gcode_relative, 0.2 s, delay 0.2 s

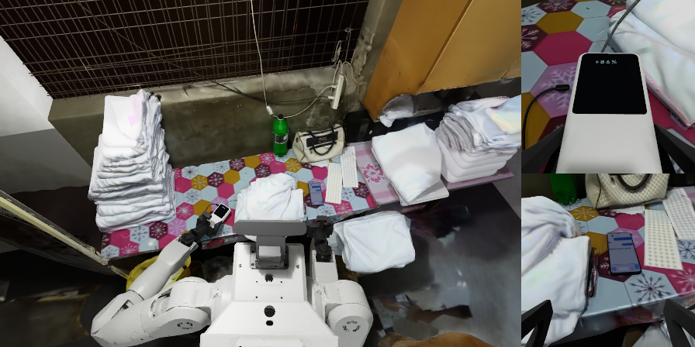R 453 -240 147, 93 0 -36, -1 -100 -1, 89. L 481 276 59, 75 -49 -45, -54 -84 0, 68. Camera -117 7 1425, 55 2 -84, 2 -100 -1

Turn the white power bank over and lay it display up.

T2 G91 G1 X-0.5 Y0.9 Z-11.6 A0.3 B0.6 C0.1 S56.8
